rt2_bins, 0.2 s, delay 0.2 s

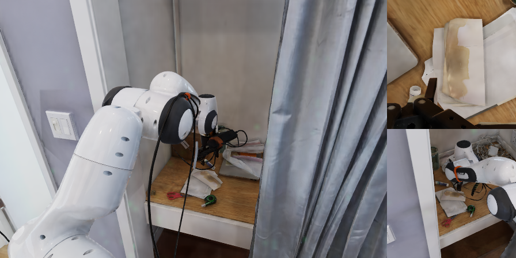R 717 125 158, 11 1 -99, -95 31 -10, 88. Camera -70 -336 767, 74 52 -43, 57 -82 -2

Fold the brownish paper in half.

1 128 128 128 128 128 128 0
